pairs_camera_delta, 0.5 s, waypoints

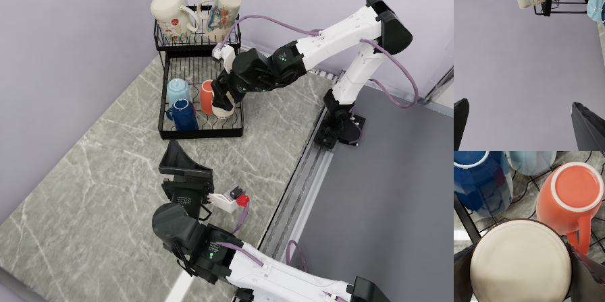R -18 -173 890, -76 -7 65, 46 -76 45, 67. L -98 13 620, 12 -84 53, 3 53 85, 86. Camera 862, -1 -51 -86

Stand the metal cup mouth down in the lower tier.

R: position x=+9 y=-3 z=+5 rotation rx=+1.3 ry=+0.4 rz=-0.2 grip=-41 | L: grip=+1
